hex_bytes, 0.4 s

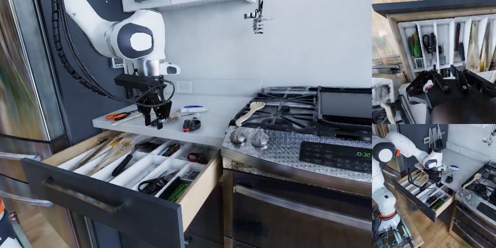R -125 251 728, -7 100 4, -82 -9 56, 50. Camera 318, -2 33 94, 100 6 0

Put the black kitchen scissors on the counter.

8986E69B580981E7E86DD
